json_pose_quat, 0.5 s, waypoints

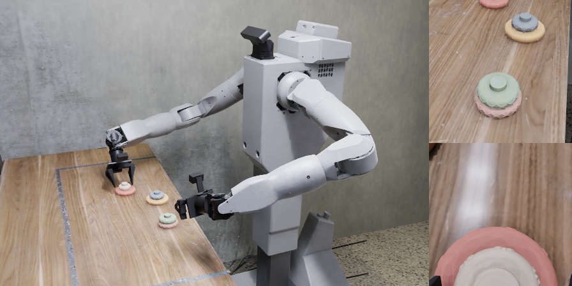R 658 -174 42, -2 67 -74, 100 4 1, 74. L 537 318 157, 20 -92 -34, -98 -21 0, 89. Base. Camera 1016 1689 903, -36 -87 -34, -92 39 0
{"right": {"position": [0.658, -0.174, 0.042], "rotation": [0.256, -0.643, -0.675, -0.254], "gripper": 0.074}, "left": {"position": [0.537, 0.318, 0.157], "rotation": [0.362, 0.636, -0.515, 0.447], "gripper": 0.089}, "base": [0.000, 0.000, 0.000]}

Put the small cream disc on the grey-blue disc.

{"right": {"position": [0.656, -0.170, 0.035], "rotation": [0.256, -0.644, -0.677, -0.249], "gripper": 0.018}, "left": {"position": [0.537, 0.317, 0.156], "rotation": [0.362, 0.635, -0.515, 0.448], "gripper": 0.090}}
